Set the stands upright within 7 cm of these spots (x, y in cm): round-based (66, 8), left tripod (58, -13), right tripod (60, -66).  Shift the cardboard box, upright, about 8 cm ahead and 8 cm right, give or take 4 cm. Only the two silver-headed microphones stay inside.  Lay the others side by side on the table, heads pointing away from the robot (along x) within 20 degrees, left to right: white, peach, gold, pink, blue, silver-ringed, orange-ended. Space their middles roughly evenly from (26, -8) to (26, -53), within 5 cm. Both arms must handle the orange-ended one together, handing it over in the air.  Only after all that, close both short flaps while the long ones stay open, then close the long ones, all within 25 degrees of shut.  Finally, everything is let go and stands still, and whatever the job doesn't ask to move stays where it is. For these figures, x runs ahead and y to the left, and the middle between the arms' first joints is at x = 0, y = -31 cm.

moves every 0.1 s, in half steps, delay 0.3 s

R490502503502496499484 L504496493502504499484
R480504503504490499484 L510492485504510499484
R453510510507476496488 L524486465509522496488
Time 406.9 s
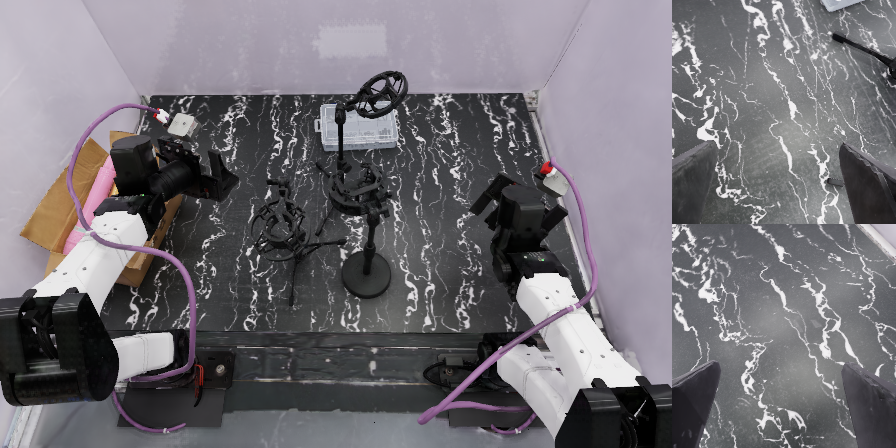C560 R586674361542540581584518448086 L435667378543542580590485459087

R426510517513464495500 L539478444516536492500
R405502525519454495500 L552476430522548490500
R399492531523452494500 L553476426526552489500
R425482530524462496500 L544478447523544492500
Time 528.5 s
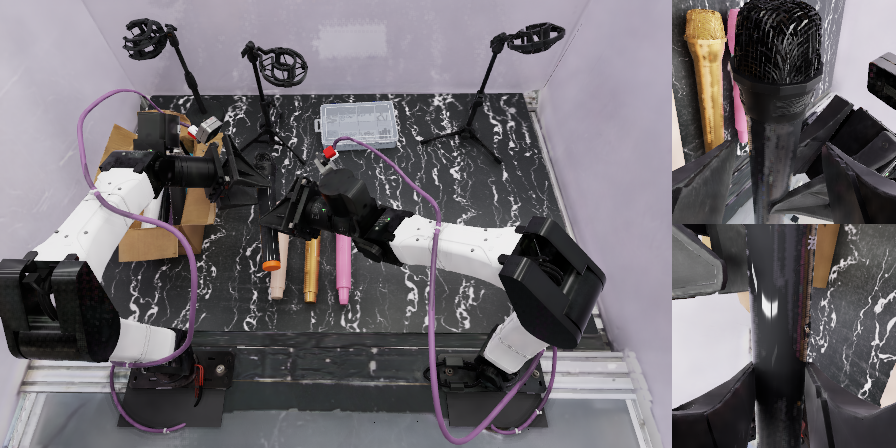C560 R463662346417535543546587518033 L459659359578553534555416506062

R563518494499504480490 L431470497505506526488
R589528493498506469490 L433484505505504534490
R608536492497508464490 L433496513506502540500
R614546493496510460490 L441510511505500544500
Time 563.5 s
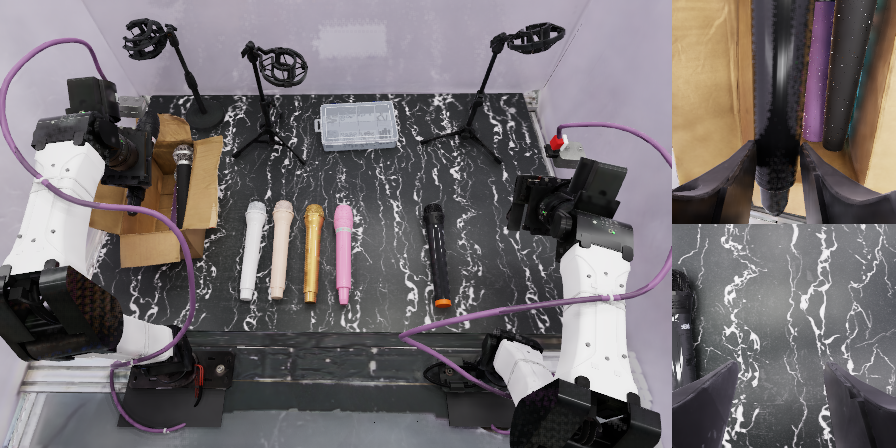C560 R588665351505569573600501492061 L402656364479585549598519509032

L564524454489492490490
L563522455490490492490
L563520455490490492490
L577520453490492492490
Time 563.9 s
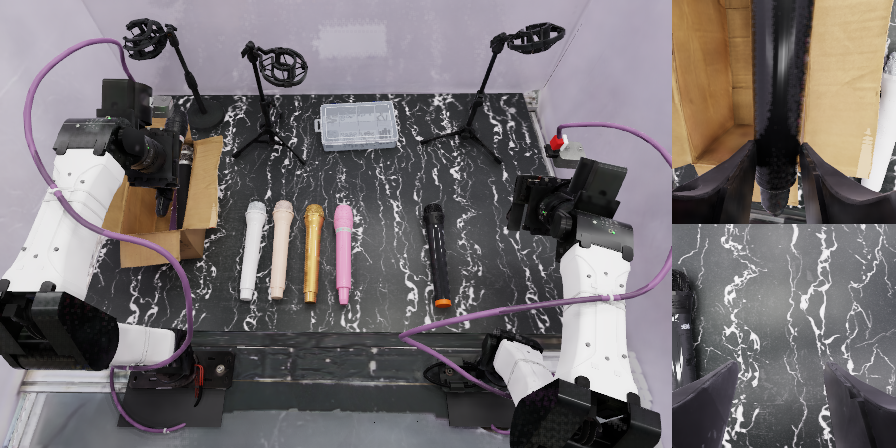C560 R588665351505568573600501492061 L417656362486585551599513506032

L561520457490494492490
L557522456490492494490
L555524457493490496490
L569526455493492496490
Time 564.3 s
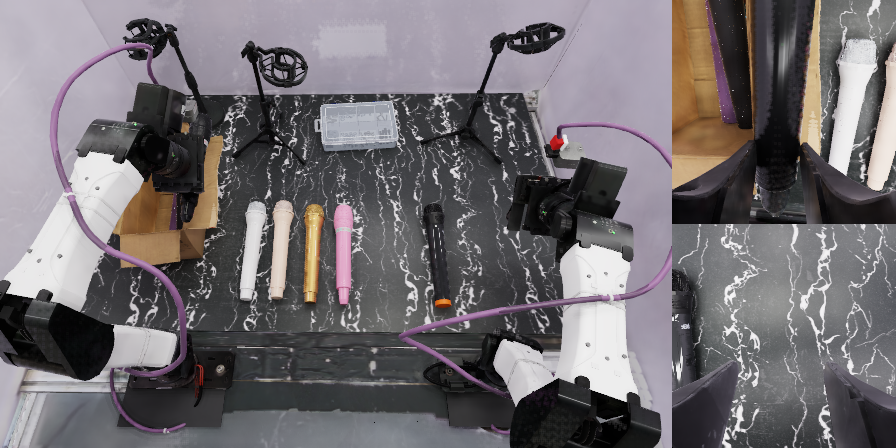C560 R588665351505568573600501492061 L430656359491586551600508504032

L555526459491492496490
L550528462491490498490
L549532464492488500490
L563538463492490502490
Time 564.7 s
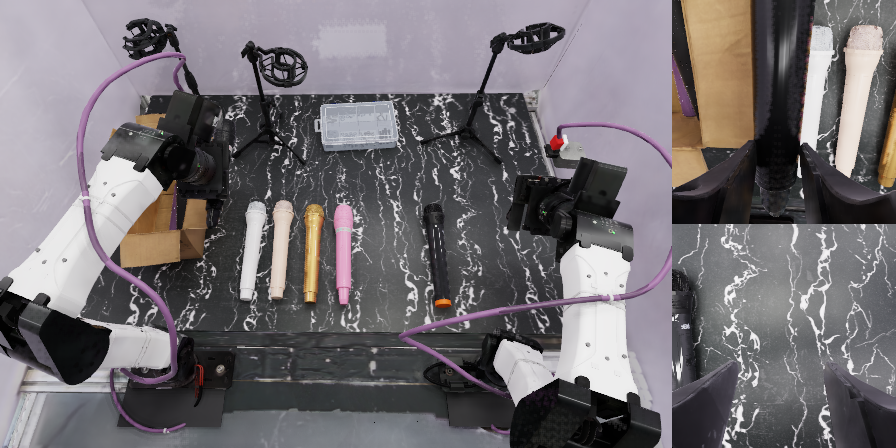C560 R588665351505568573600501492061 L442657356496586551600503502032

L550540468490492503490
L546546471489488505490
L545548476491488504490
L559550474493488506490
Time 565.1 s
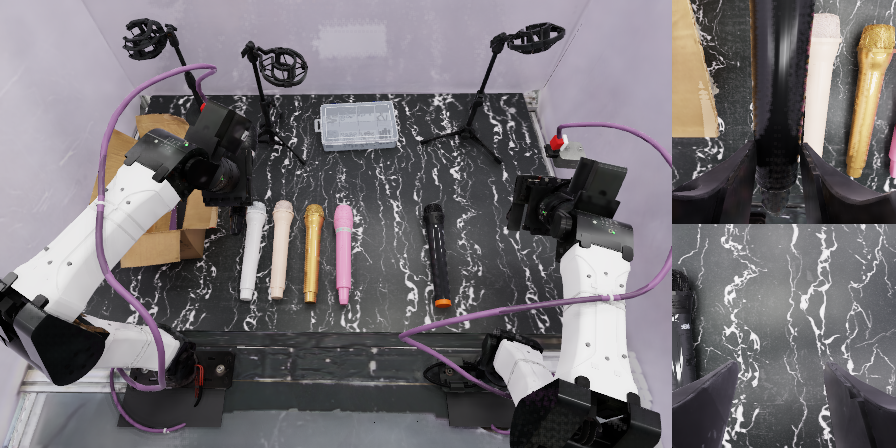C560 R588665351505568573600501492061 L454658352500586552600499501032

L548542477493492506490
L549540481497490505490
L552538486499488502490
L565538487501490502490
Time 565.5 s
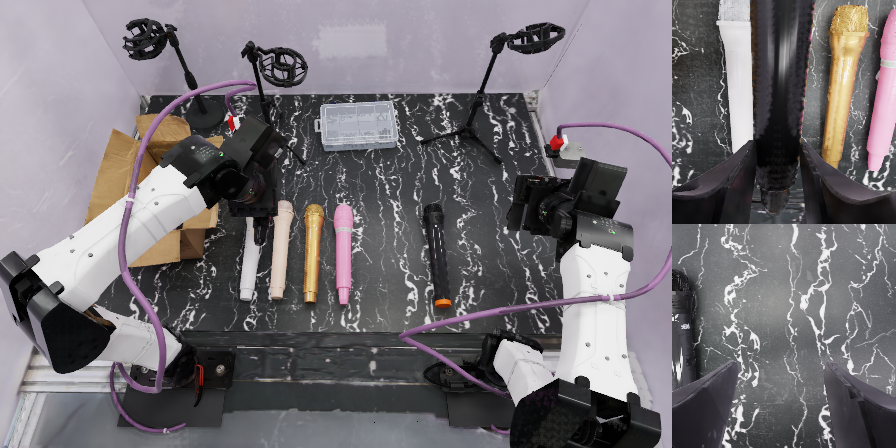C560 R588665351505568573600501492061 L464663349500587549600499501032

L555532488501492502490
L556526493502490501490
L559518497506490500490
L573520495506490498490
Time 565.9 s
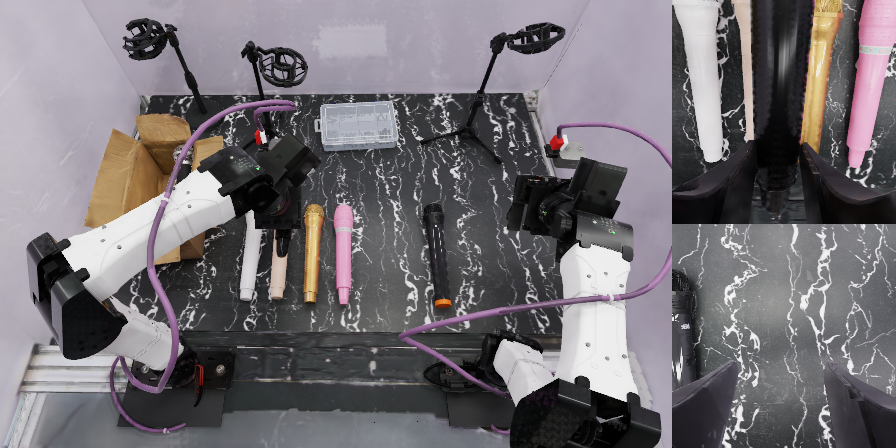C560 R588665351505568573600501492061 L474668345500589546600500501032

L558520493504492501490
L556522493504492501490
L557522495506490500490
L571524494506492500490
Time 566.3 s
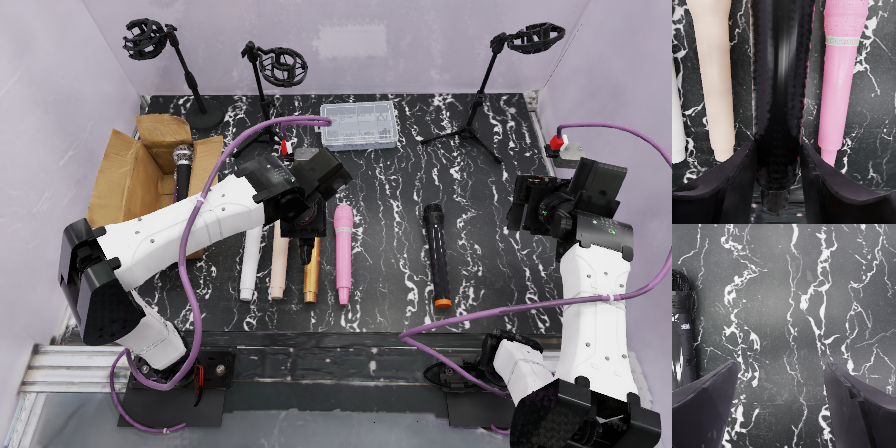C560 R588665351505568573600501492061 L485672343501588547600498501032

L556522493504494501490
L556524493504492501490
L556522493504492501490
L571524494506492500490
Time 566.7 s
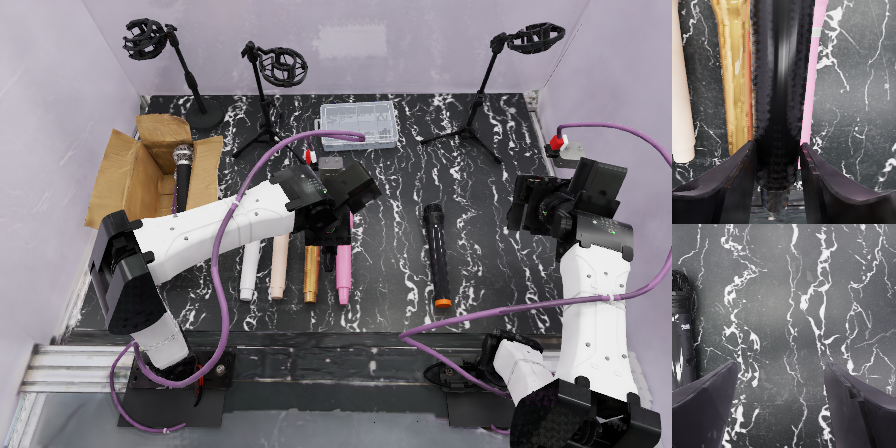C560 R589665351505568573600501492061 L497675341503588547600496501032

L554524492505494503490
L553526490505494505490
L554524492505492505490
L568524492505494503490
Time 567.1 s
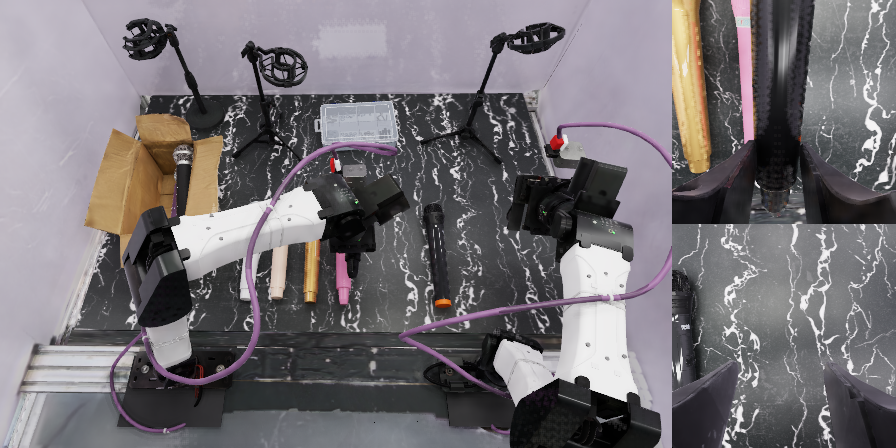C560 R589665351505568573600501492061 L508679339505588547600494501032

L545526490504494507490
L538532488503494510490
L538532488503494510490
L551534489504494507490
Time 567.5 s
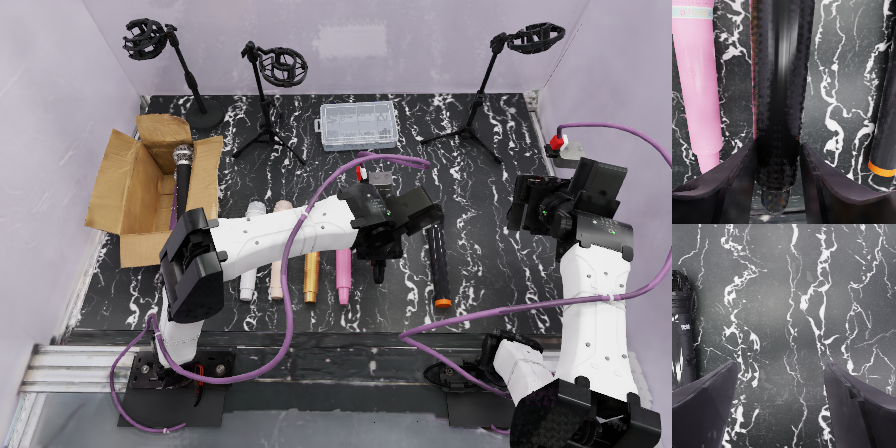C560 R589665351505568573600501492061 L521682338508587548599490501032

L550552485503496510490
L539568484503496512490
L512556491504494514490
L494558500503494512490
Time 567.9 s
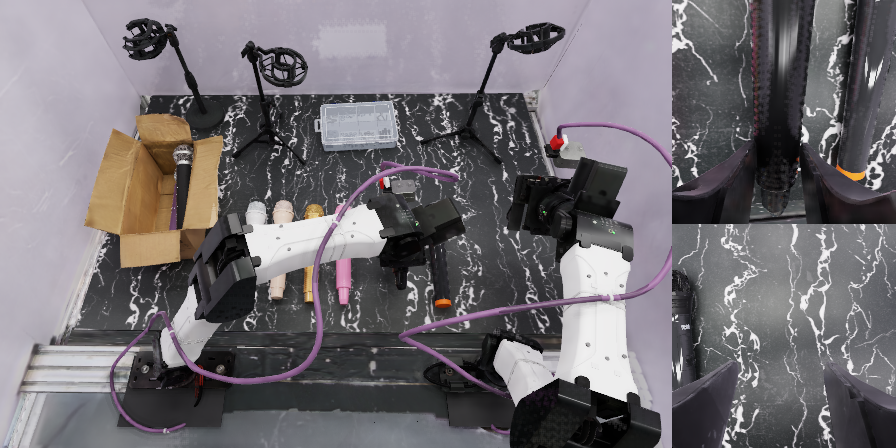C560 R589665351505568573600501492061 L532686336511587549599487501032

L489556505504494509490
L487552507506494507490
L481560505504494509490
L476554504505494511490
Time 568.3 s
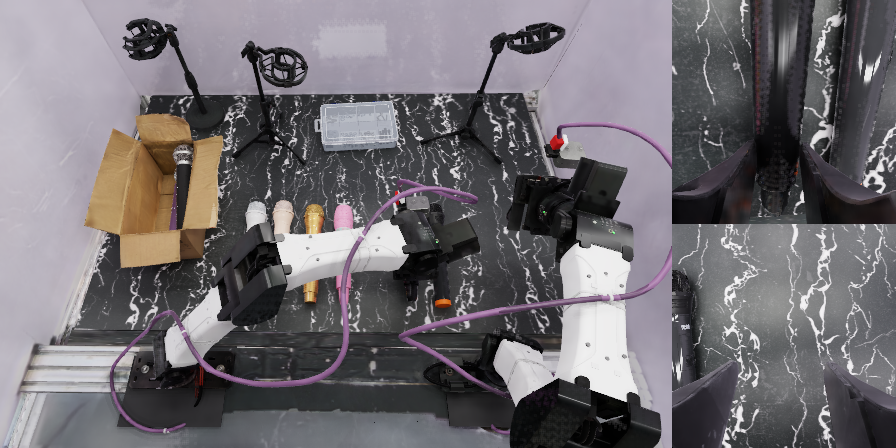C560 R589665351505568573600501492061 L537693334509587548599489501032

L476546504505494511490
L476534504505496511490
L474530505503496512490
L472528503504496514518
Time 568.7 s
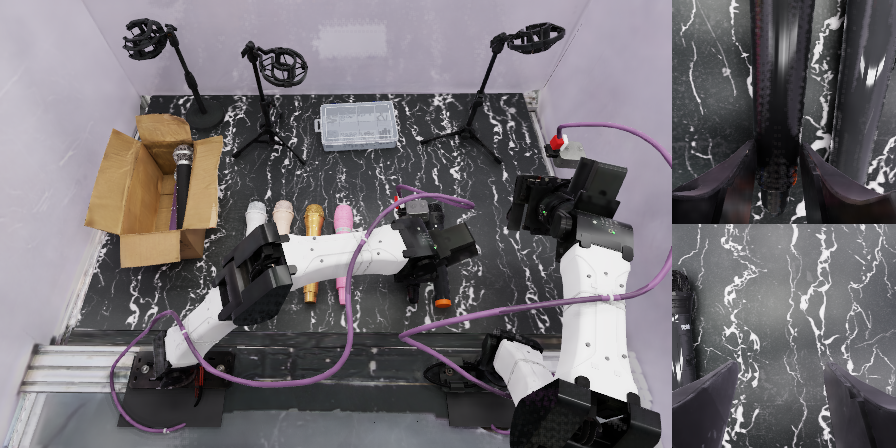C560 R589665351505568573600501492061 L537698334510587548599488502032

L472528503504496514518
L469526502504496514518
L469524502502496514500
L467490500502496514500
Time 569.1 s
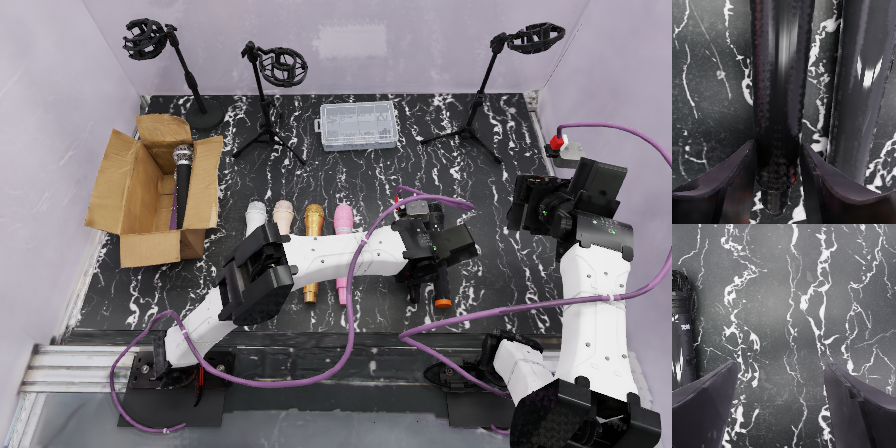C560 R589665351505568573600501492061 L538698335511587549599486502046

L473452499501496510500
L459416502500498508500
L453386508
L428390517
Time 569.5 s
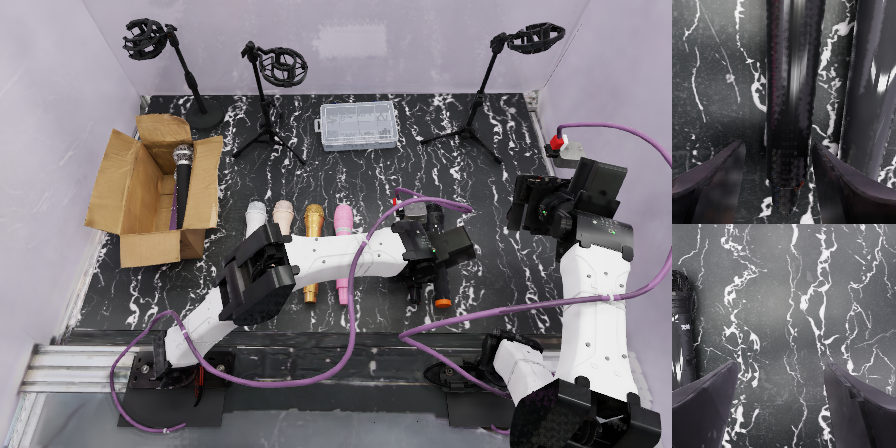C560 R589665351505568573600501492061 L535699335507587550600490503049

L413390523504500499500
L409402530
L398428529
L408448528
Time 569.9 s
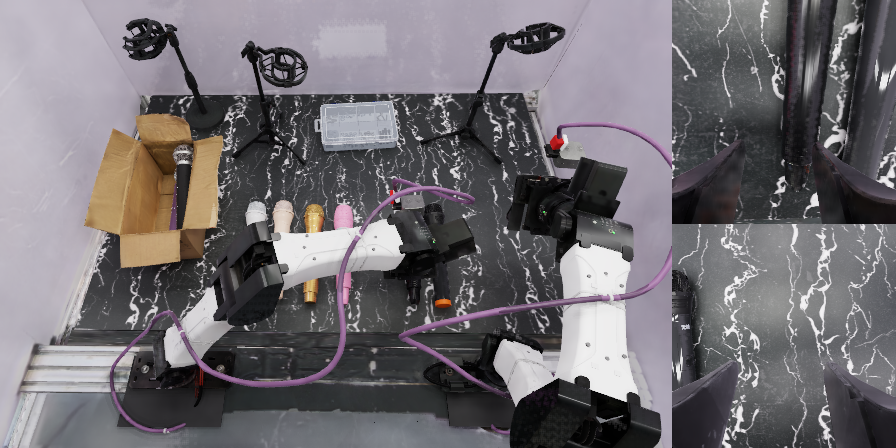C560 R589665351505568573600501492061 L530689336506586550600491503049

L406464529502504499500
L431468520501506498500
L435462521502506493500
L438458523501506489500
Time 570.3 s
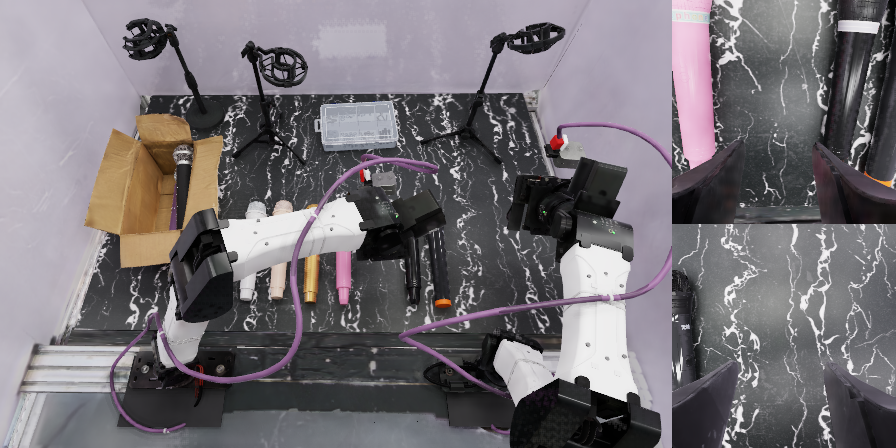C560 R589665351505568573600501492061 L515681341504586551600493505049

L423462522500506492500
L437464521500506492500
L439462520502508491500
L437466519502510491500
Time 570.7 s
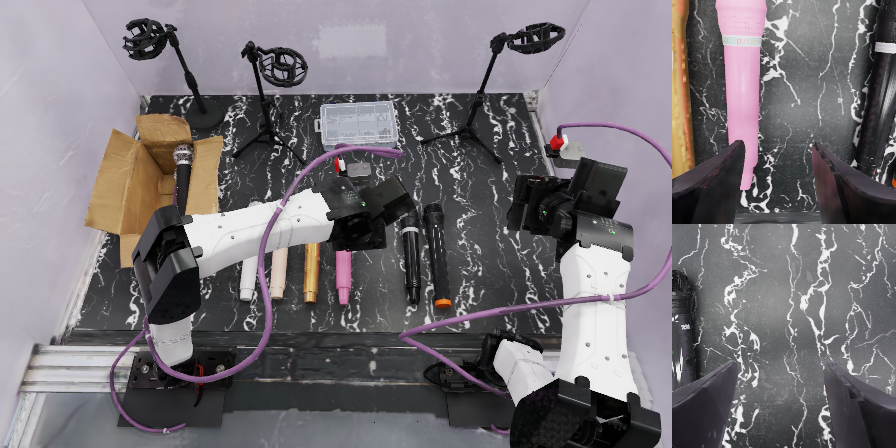C560 R589665351505568573600501492061 L504679345504586552600492505049

L423470520500508494500
L437470519500506494500
L441466518502508493500
L438470516500510494500
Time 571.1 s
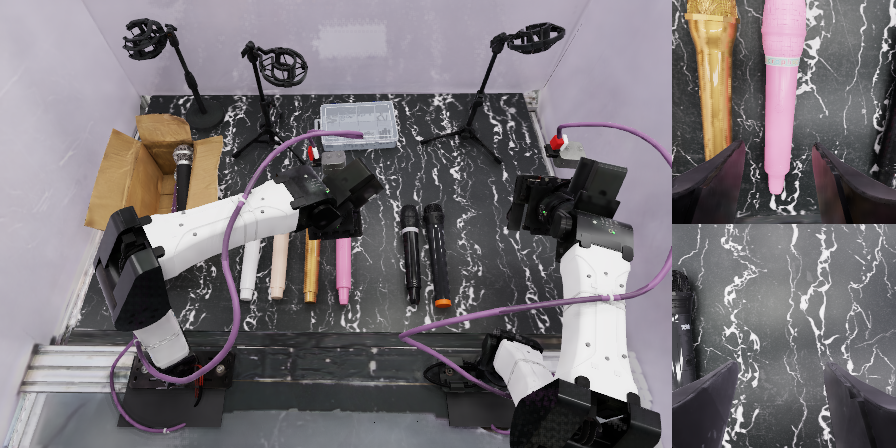C560 R589665351505568573600501492061 L493675349506585552599490505049

L424472518500510494500
L436472517500508494500
L440470516502510493500
L441472513500512494500
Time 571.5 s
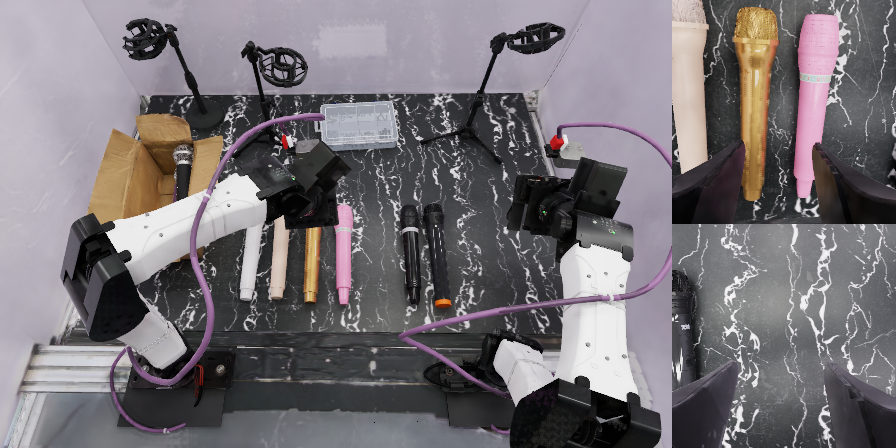C560 R589665351505568573600501492061 L482672354507585553599488506049

L428476519500512494500
L440476516500510494500
L441474513502512493500
L443474513502514493500
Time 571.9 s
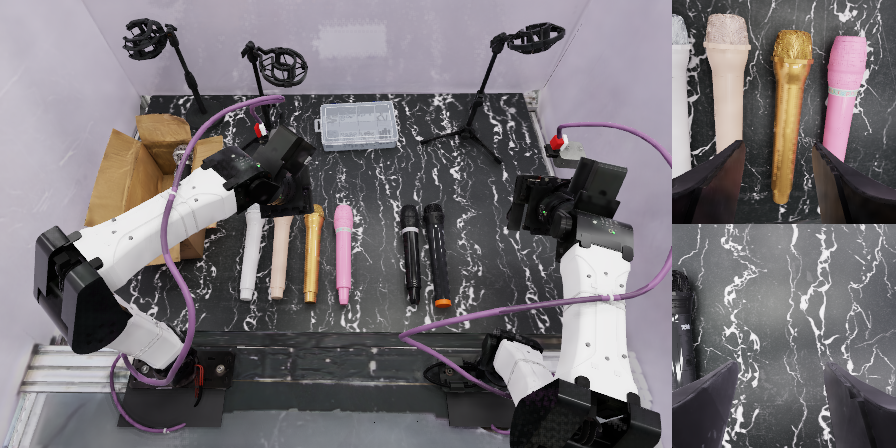C560 R589665351505568573600501492061 L471669358508584553599487506049

L430474516502512493500
L442476515502510493500
L445478512502512493500
L445482512502514493500
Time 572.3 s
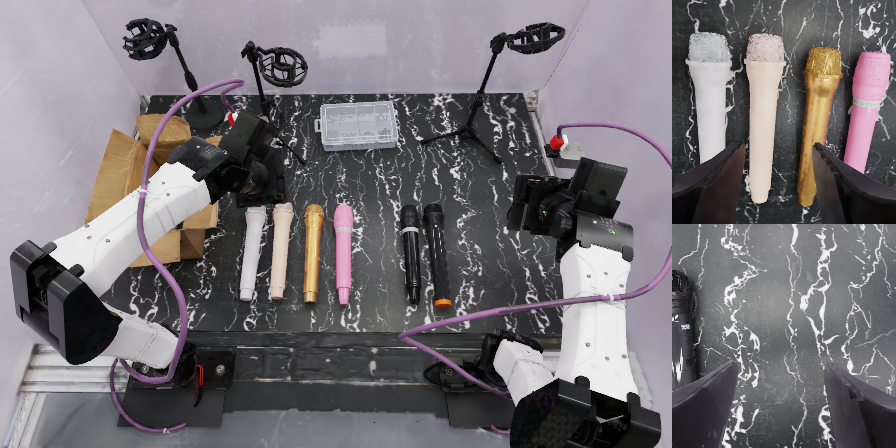C560 R589665351505568573600501492061 L460666362509584554599485507049

L432480518502514491500
L444480515504512493500
L448480514506514492500
L451478517506516492500
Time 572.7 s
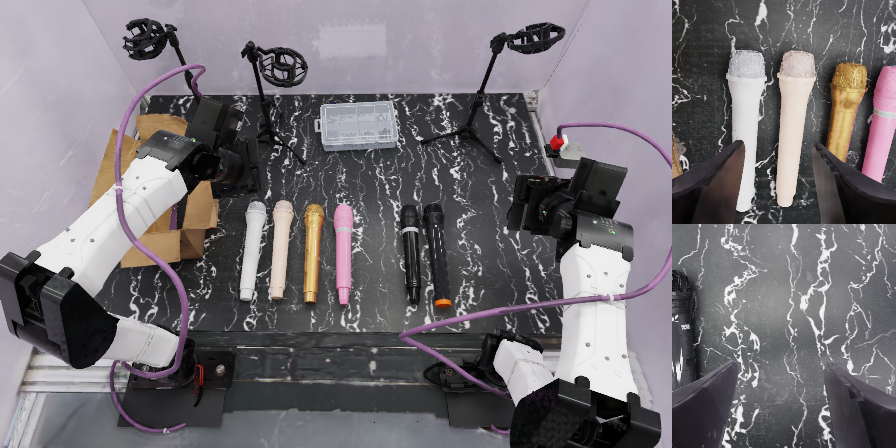C560 R589665351505568573600501492061 L449664366509584554598484508049

L438478523508516490500
L450478521508512492500
L453478525508516492500
L454480531510516491500
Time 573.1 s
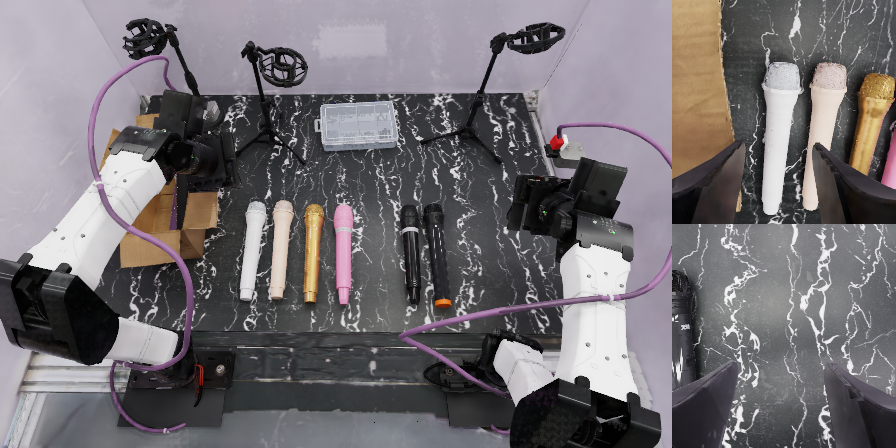C560 R589665351505568573600501492061 L437664368510584553598483508049

L440482539510516491500
L449482534510512491500
L454482537512516491500
L454482539512516491500
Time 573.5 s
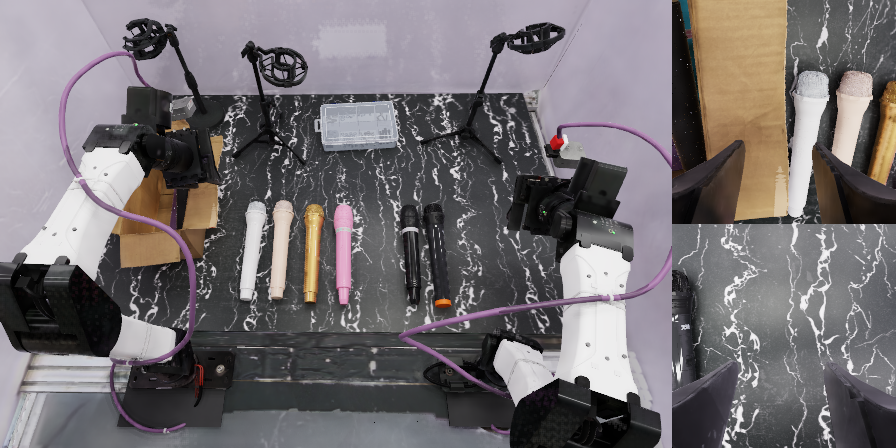C560 R589665351505568573600501492061 L426665371512584553598481508049

L445484541512516491500
L454484537513512493500
L468486529513514493500
L480486526513516495500
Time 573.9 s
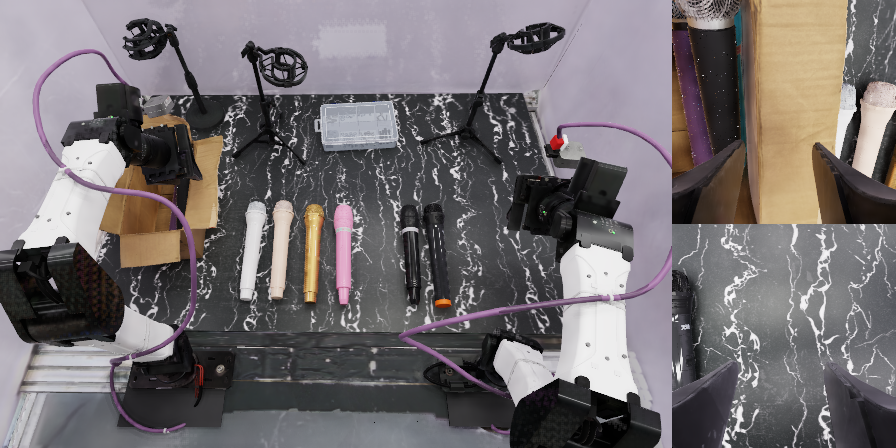C560 R589665351505568573600501492061 L416666375514584553597479508049

L480486526515514494500
L478486526513512495500
L484486525513510495500
L490484523513510495500
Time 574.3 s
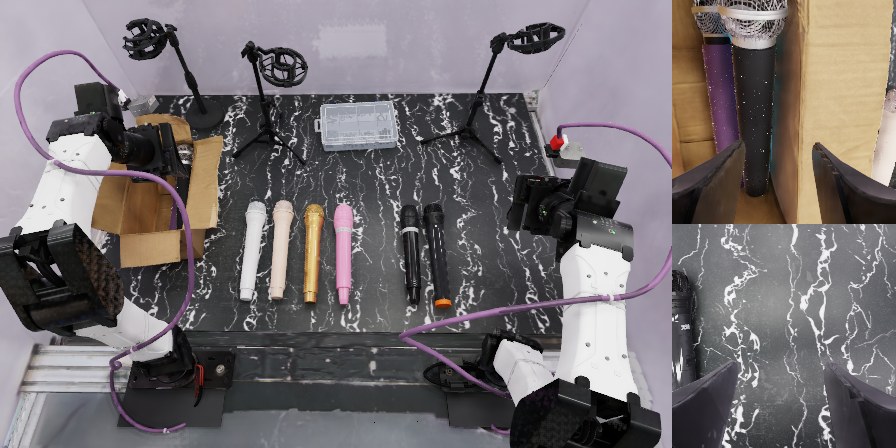C560 R589665351505568573600501492061 L409668377516583553597478506049

L495480522513510495500
L495480522513510495500
L495484522511510493500
L493486522511508493500
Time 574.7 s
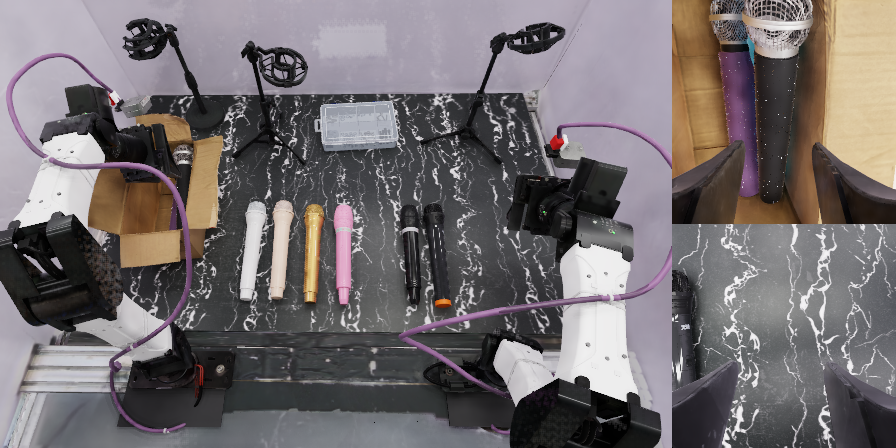C560 R589665351505568573600501492061 L406669378516583553597478505049

L493484520511508495500
L499480519513508495500
L503478518513508495500
L507478517511508495500
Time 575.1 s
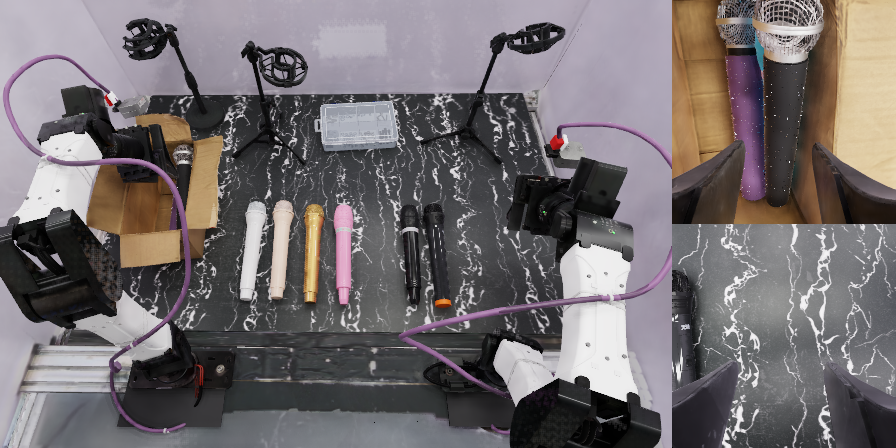C560 R589665351505568573600501492061 L404671378517583553597477505049

L506478515511508495500
L508478514511508495500
L505480513509506496500
L505484511507504496500
